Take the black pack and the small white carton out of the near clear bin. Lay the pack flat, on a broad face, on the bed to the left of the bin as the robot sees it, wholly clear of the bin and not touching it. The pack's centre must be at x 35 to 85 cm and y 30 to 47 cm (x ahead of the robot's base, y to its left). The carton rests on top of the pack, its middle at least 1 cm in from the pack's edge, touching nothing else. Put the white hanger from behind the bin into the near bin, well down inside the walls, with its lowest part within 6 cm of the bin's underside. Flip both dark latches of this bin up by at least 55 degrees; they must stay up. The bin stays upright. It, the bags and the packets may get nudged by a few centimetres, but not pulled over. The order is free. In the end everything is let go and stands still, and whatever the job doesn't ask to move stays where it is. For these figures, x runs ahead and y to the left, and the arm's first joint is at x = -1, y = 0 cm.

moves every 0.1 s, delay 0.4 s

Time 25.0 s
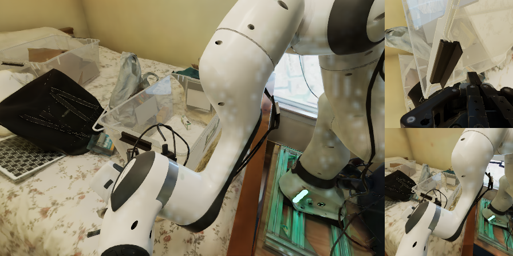C539 R464613351479539589509592462000e554510342

R496498509502497501500
R497490504502497501500
R497483503502497501500
R496476501502497501500
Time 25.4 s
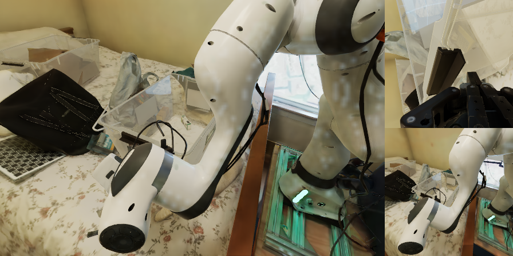C539 R463616358481541589509591460000e554511345

R495471499502497501500
R496468499502497501500
R497466500
R499466502
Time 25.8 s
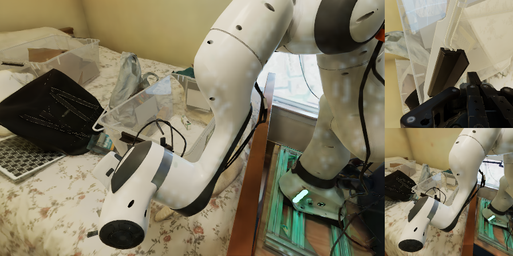C539 R463616358481541589509591460000e554511345

R501466503
R502473504
R504480506
R503484502
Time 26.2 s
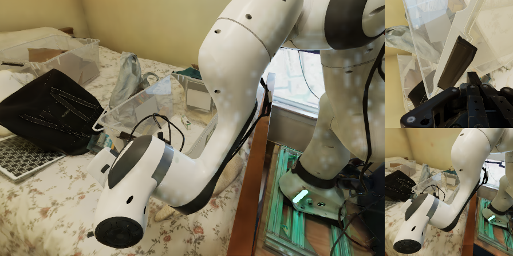C539 R461610357479541589510591460000e556508345

R501487499
R500487496
R500487494
R500487493
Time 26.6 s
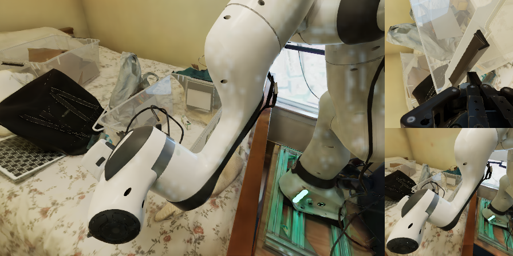C539 R460604356478541589509591460000e558506344

R500487493503502500500
R501488493503502500500
R501489494503502499500
R501492496503502499500
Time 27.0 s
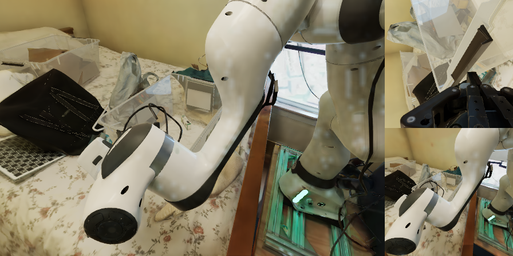C539 R458602355477541588510591460000e559506344

R502494499503502499500
R503496500503502500500
R503497501503502500500
R503497501503501500500
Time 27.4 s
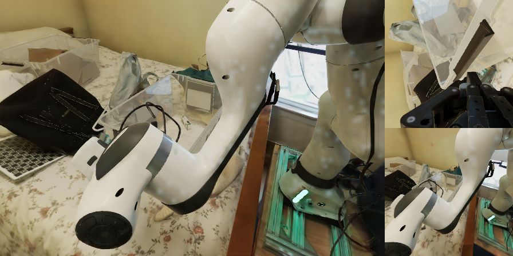C539 R458600352477541588510591460000e559506343

R503497501503501500500
R502498500
hold
hold
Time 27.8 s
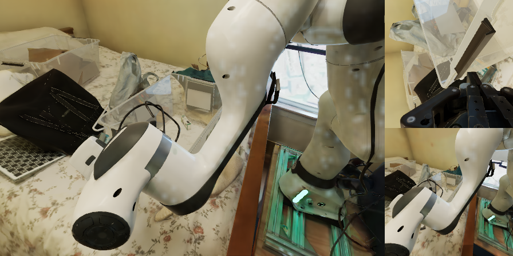C539 R458599352478541588510591460000e559506343

hold
R499500501
R499499501
R499499501
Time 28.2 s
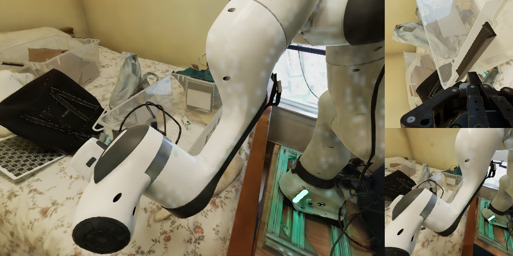C539 R459599352478540589510592462000e559506342

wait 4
R500482504496506503500
R502465507491512505500
R508464518487518506514
R515469529484520507505
R520482538484520506507
R524494543485519506500
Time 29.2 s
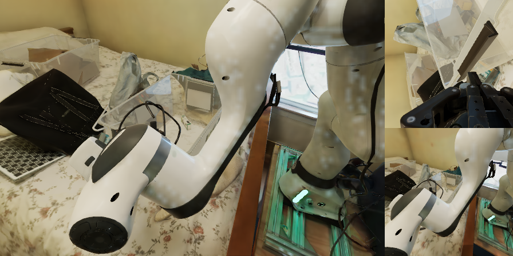C539 R458597352480540590508592461000e559506343

R520502535487514506500
R519506534487513507505
R522507535486514507505
R521505530487512506500
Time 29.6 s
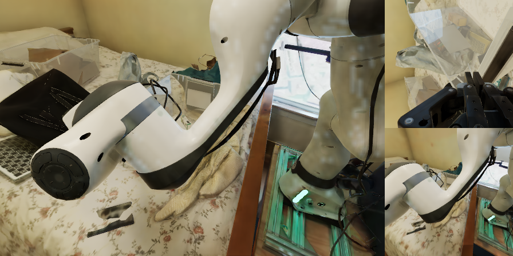C539 R461588361495550587493586450008e562503346

R523503533487513507505
R524503535487513508505
R522503530488512507500
R523503532488512507505
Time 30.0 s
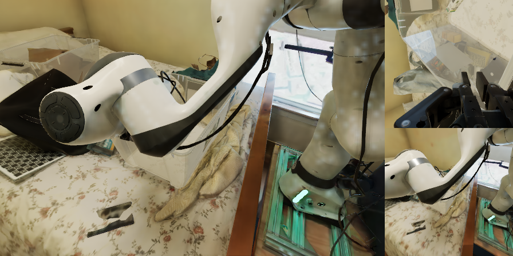C539 R465589373505559581480580443016e565500351

R524503534487514508505
R521503528489512507500
R522503531488513508505
R522503532488514508505
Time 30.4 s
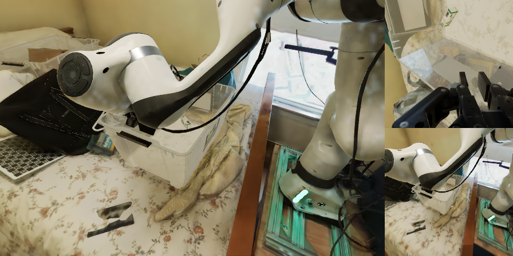C539 R469590384513568573468572439021e569498355

R520503528489512507500
R521503531488513508505
R521504532487513508505
R519504527488511507500
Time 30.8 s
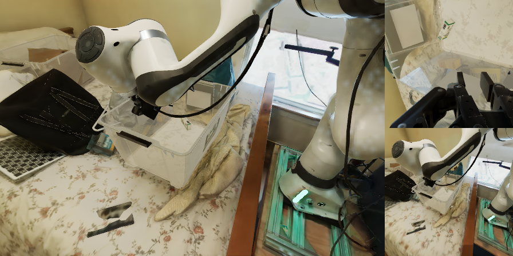C539 R474591395519575563456564437029e572496359

R519505530488512507505
R520507531487513508505
R516507523489510507500
R516509526488512508505
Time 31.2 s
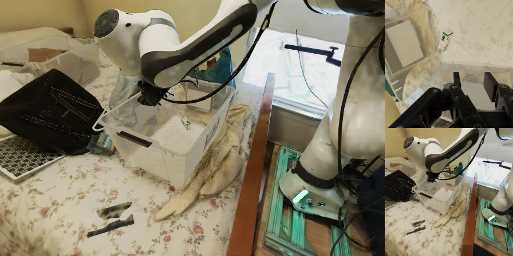C539 R479592406523582552443555439036e575495363

R516512527487513508505
R512510520489510507500
R512514524489510507500
R511520526489511508500
